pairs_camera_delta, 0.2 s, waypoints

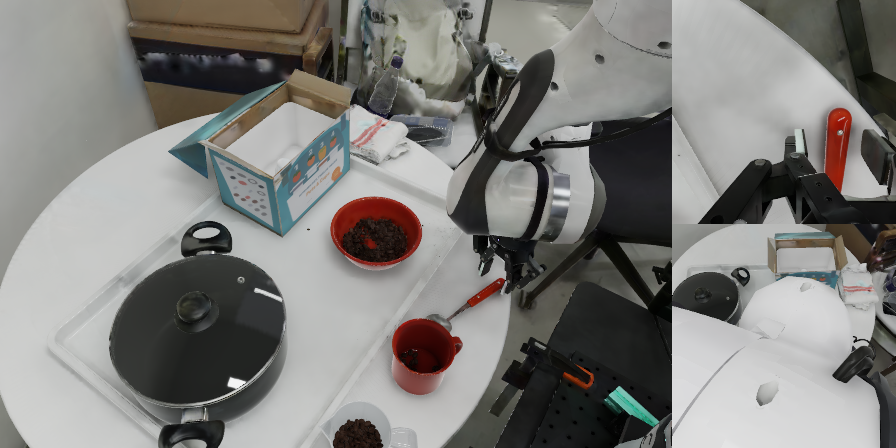R 276 96 899, -2 69 73, 59 60 -55, 46. Camera 749, 0 -67 -74

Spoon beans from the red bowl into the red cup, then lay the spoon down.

position x=+3 y=-39 z=-34 rotation rx=-0.7 ry=-0.4 rz=+0.9 grip=-1
